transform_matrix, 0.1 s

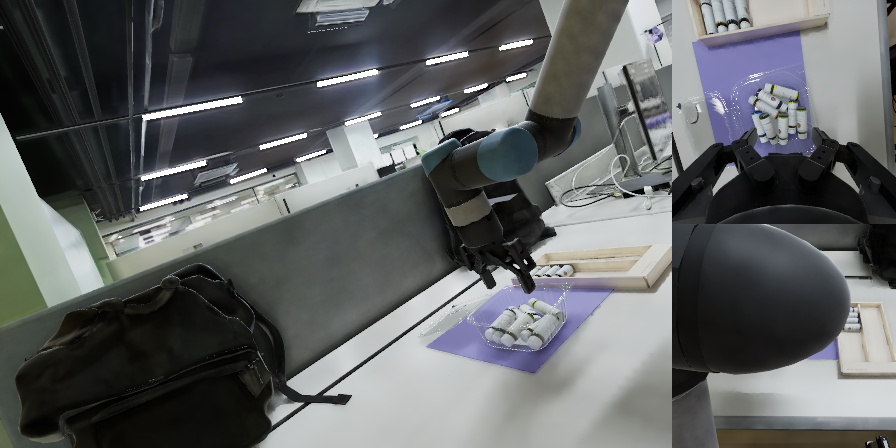R 516 22 107, -3 -14 -99, -98 18 0, 85. Camera 71 598 381, 86 -51 -5, -49 -79 -37
matrix: -0.176 -0.984 -0.025 0.516 -0.974 0.178 -0.143 0.022 0.145 0.000 -0.989 0.107; gripper: 0.085

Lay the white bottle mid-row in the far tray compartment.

matrix: -0.174 -0.984 -0.026 0.516 -0.974 0.176 -0.142 0.021 0.144 0.000 -0.990 0.104; gripper: 0.045
